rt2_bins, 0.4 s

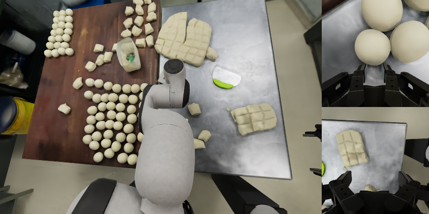R 336 -293 319, 2 1 -100, -100 -3 -2, 85. L 602 90 23, -1 0 -100, 88 -48 -1, 28. Camera 368 54 763, 21 18 -96, 4 -98 -17

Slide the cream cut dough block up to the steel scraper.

0 128 128 128 128 128 128 0 129 119 183 141 120 127 171
